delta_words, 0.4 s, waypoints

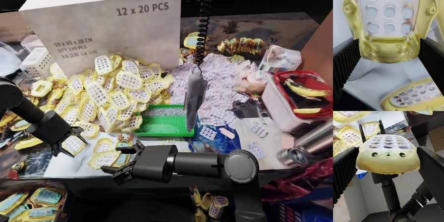R -173 437 141, -89 42 18, -33 -31 -89, 59. L -380 586 235, 15 98 -9, 56 -1 83, 60. Camera 597, -3 82 57, 100 4 0

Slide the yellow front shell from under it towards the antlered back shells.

R right 1 down 2 away 1 tipaway 0 close 7 L right 7 up 12 near 5 tipaway 0 close 6
